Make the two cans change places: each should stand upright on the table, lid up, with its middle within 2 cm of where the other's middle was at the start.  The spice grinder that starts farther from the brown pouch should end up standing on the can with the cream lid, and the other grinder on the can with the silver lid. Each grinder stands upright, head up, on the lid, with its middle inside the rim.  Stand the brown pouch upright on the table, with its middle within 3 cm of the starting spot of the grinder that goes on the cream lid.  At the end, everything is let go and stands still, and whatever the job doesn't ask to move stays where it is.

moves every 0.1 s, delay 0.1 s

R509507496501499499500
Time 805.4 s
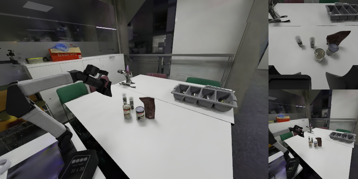C525 R446584405552564557574500433074

R518515493502498498500
R531529488504496497500
R538541485504493496500
R542546487506490495500
R545543492508487493500
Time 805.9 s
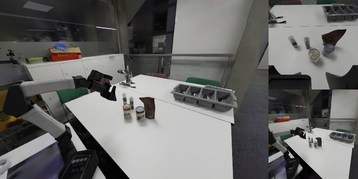C525 R457592399554560558573500432074

R547542496509485492500
R547543497509484492500
R546542496510484492500
R545541495510484491500
R544540495510485491500
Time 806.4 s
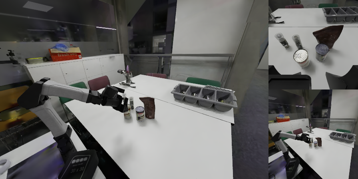C525 R477610392551552568579503439074

R543540494510485491500
R538536508509487492500
R535529522508488492500
R528513531506491492500
R522503533504493492500
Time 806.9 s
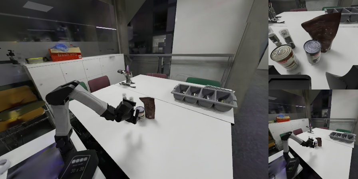C525 R493628390545544578585505447074

R512498523503495495500
R506500512502497498500
R501505504
R497509502
R497510502501499503500
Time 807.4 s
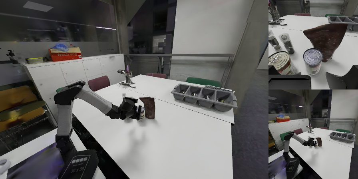C525 R497625397545538581588499452074

R497510502501500503500
R497509501500500503500
R497507500
R497504499
R497504500
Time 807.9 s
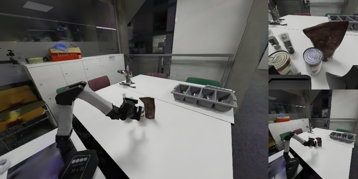C525 R497627397544538581588501452074

R497503500
R498503500
R498504499
R498503499
R498503499
R498503499
R498503499
R499502500
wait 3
R503503504
R506505509
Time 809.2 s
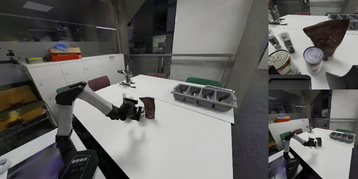C525 R497628397544539581588502452074

R511508517
R518506524
R524500527501501496500
R527496527502502494500
R526493522502502494500
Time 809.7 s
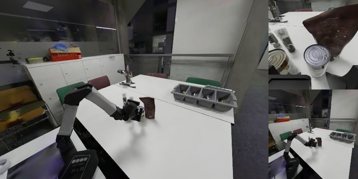C525 R498636404540542582589506454074

R523492519502502494500
R518490516501502495500
R515490514501501495500
R512489510502501496500
R510489508502501496500
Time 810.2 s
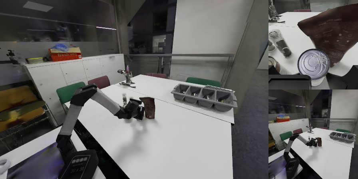C525 R503637409542541581588504453074

R508490506502501496500
R508489505501500496500
R508490505501500496500
R508490505501500496500
R507491504501500497500
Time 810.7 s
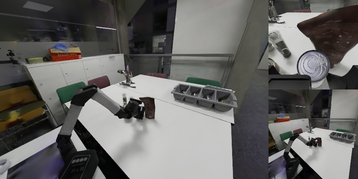C525 R503637410542541581588504453074

R506493502
R504497500
R502499499
hold
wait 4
R501500499500501499460
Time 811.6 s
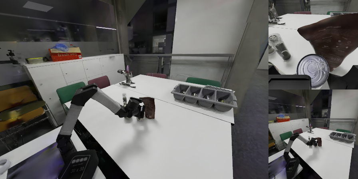C525 R504635411543539582588502453074

R501500499500501499460
R500500500500501499460
R500500500500500499460
R500500500500500500460
R500488499
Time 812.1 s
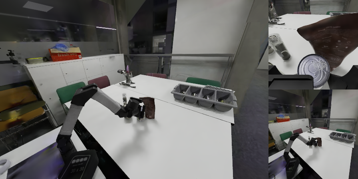C525 R505635411543539582588502453070

R500477500
R494460491500501500490
R488443483500502499490
R478443475501502498490
R473445470503502494490
R471454469504501492490
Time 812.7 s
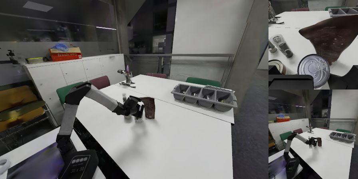C525 R500630405544544578586506449070

R480465481503499493490
R477468487504498493490
R473466489504498491490
R464463485504498490490
R478459492505498488490
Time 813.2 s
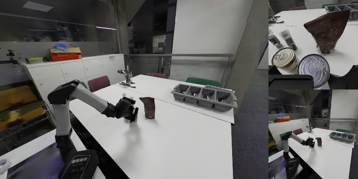C525 R487628395546547575583508444070

R481458499505498488490
R476462506505498488490
R463466509504498490490
R471468510505498490490
R473466516505499490490
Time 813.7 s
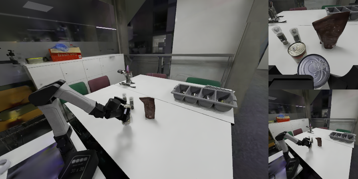C525 R476624391549547574582506442070

R473467518505501491490
R467468520505502491490
R476470518505501491490
R479472518505502492490
R478475520505503493490
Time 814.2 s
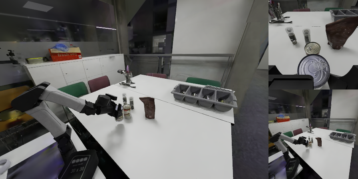C525 R461620398549545574582504443070

R472476523505505494490
R478475520506502494490
R484476524506504494490
R489478527506506494490
R486480534506508494490
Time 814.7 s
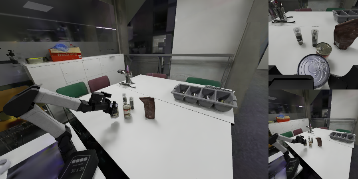C525 R450619405551546573581502442070

R491481544507506494490
R505482547508507494490
R518478550509509493490
R529469553513509490490
R533462557516508489490
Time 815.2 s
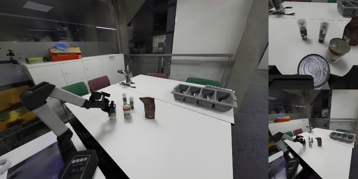C525 R443628418552554566579499439070

R533461560517506489490
R526461546516505490490
R524466545515504491490
R524471545513503492490
R526476550513503492490
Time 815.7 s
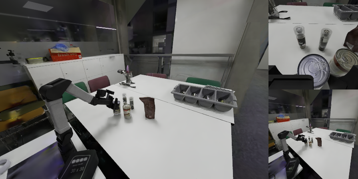C525 R451630432558551564575498434070

R521473543513502492490
R515475532513501492490
R512477524513501492490
R510482521512501493490
R508485519511500494490
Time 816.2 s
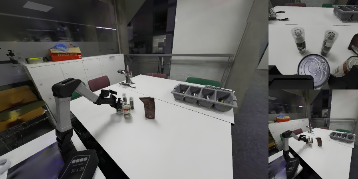C525 R455634440561548564573497432070

R506488516509500495490
R504491513508499496490
R503493511506499497490
R501496509505499498490
R500499508504499498490
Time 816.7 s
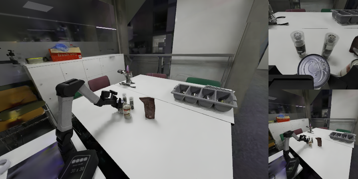C525 R457634443563542566572499431070

R500501507503499498490
R499501505
R498500503
R497500502
R496501502
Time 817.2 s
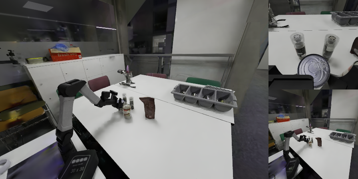C525 R458635444564539567572500431070

R496501502
R496500502
R496501502
R497501501
R497501501
R497501501
R497501501
R498500500
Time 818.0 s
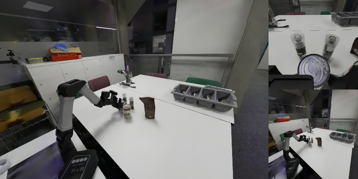C525 R458635445564539567572500431070

hold
hold
hold
R500501499499499501514
R500501499499499501505
R500501499499499501505
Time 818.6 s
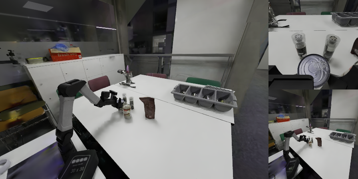C525 R457635445564538567573500431071

hold
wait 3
R492497493
R486494486
R478488470500503501500
R475481460501505500500
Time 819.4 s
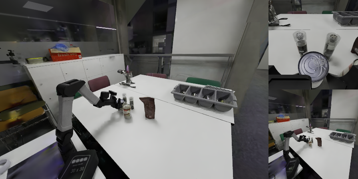C525 R455635442562540568574500433074

R486478448501513499500
R502479441502520499500
R514484435501526499500
R518489430499528500500
R527498443498526501500
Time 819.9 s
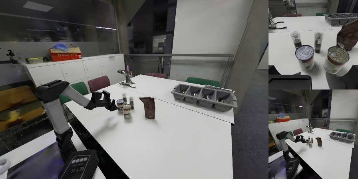C525 R450626424570538561565501424074

R534504458498522501500
R533511479498515501500
R528513493498510501500
R519506502500506500500
R513496504503504498500
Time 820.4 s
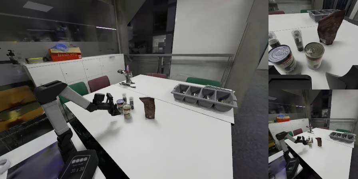C525 R459629412579542544550498413074

R510491503504504497500
R509491502504504497500
R509492502503504497500
R509492502503504497500
R508493501503504498500
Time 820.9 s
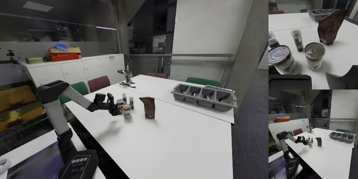C525 R460629413580541544549499413074

R506495500502503498500
R503499498
hold
hold
R499502499
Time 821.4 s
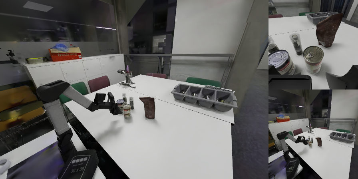C525 R462627413582538543547500412074

R499502499
R499502499
R499502499
R499502499
R499502500
R499502500
R499502500
R499501500
hold
R503503501
R506505503
R513508507
R519506512
R524502517
